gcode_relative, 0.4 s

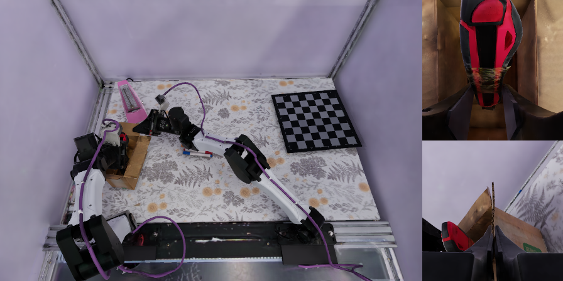R 377 313 133, 25 97 -1, 50 -13 -86, 3. L 264 359 110, 70 -13 -70, -17 -98 1, 33. Camera -169 14 958, 51 1 -86, 0 -100 -1

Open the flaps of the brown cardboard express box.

T1 G91 G1 X0.0 Y0.0 Z0.0 A0.0 B0.0 C0.0 S0.0
T2 G91 G1 X-5.6 Y-1.8 Z-18.8 A-0.5 B1.8 C-0.1 S22.2
